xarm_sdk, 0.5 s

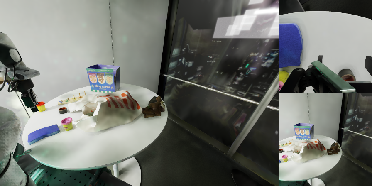R 363 -237 100, 1 -6 -100, 90 -43 4, 74. Camera -321 -34 426, 34 -83 -43, -92 -39 4
arm.set_servo_cartesian([363.1, -237.4, 100.2, 178.0, 3.1, 64.2])
arm.set_gripper_position(723)

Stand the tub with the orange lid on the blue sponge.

arm.set_servo_cartesian([486.6, -296.5, 93.6, 180.1, 0.1, 62.3])
arm.set_gripper_position(724)
